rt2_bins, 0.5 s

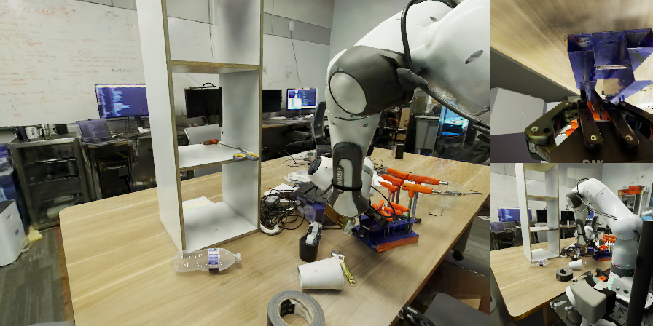R 430 -381 96, -35 -69 -64, 90 -44 -2, 10. Camera 86 453 536, 78 -56 -28, -59 -81 0

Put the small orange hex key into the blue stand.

0 128 128 128 128 128 128 254
